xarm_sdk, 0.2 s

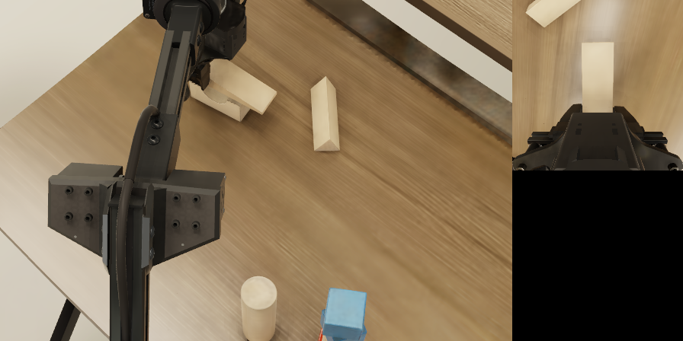R 365 285 55, 0 2 -100, -98 -19 0, 29. Camera 37 -85 749, 35 32 -88, 68 -73 0
arm.set_servo_cartesian([365.0, 285.1, 54.5, -179.8, 0.9, -78.8])
arm.set_gripper_position(476)

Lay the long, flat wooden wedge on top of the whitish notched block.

arm.set_servo_cartesian([365.7, 284.3, 47.0, -179.5, 0.5, -78.9])
arm.set_gripper_position(0)
